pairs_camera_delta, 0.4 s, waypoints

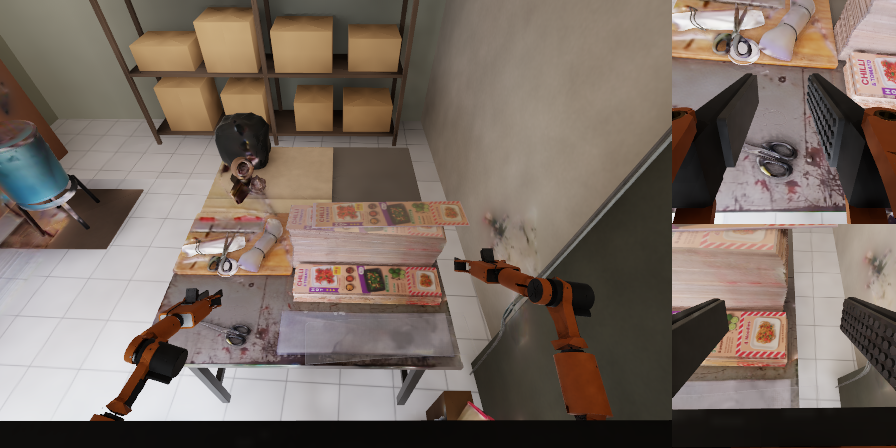R 392 109 942, 0 -6 100, 100 1 0, 72. L -361 207 936, 6 -11 99, 99 -7 -7, 33. Base. Camera 1104, 0 -68 -74

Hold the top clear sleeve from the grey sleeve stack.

R: position x=-8 y=+2 z=+3 rotation rx=-0.3 ry=+0.0 rz=+0.0 | L: position x=+16 y=+10 z=+1 rotation rx=+0.0 ry=+2.7 rz=-2.6 grip=+2 | base forward=+0 left=+0 turn_left=+0.0
